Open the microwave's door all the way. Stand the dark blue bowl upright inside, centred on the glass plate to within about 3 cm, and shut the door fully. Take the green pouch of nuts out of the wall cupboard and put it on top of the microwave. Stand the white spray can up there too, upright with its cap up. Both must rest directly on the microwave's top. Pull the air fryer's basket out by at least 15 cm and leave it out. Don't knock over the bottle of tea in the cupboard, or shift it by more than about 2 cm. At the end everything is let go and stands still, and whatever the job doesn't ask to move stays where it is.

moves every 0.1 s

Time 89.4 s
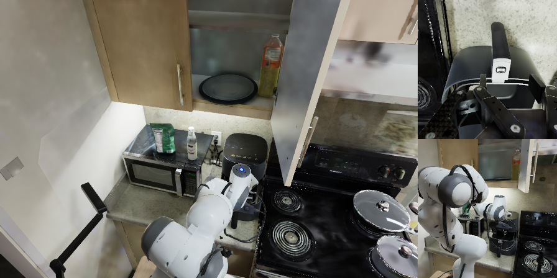C538 R531755444504596527402499519060e480650328

done
